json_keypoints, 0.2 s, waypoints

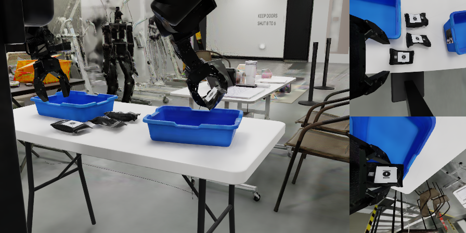R 472 -366 131, 54 -29 -79, 48 -66 58, 78. L 258 183 108, 0 -28 -96, -100 1 0, 93. Camera -666 -821 382, 85 46 -25, 48 -88 0
{"right": {"points": [406.6, -331.6, 225.1, 448.1, -334.2, 102.2, 495.7, -398.7, 159.0]}, "left": {"points": [258.7, 216.0, 223.6, 202.1, 183.6, 108.2, 314.7, 182.4, 108.3]}}

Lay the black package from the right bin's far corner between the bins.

{"right": {"points": [410.8, -332.7, 230.5, 459.4, -342.3, 114.3, 496.5, -393.7, 160.6]}, "left": {"points": [258.8, 216.1, 223.5, 201.9, 183.6, 108.1, 315.1, 182.4, 108.2]}}
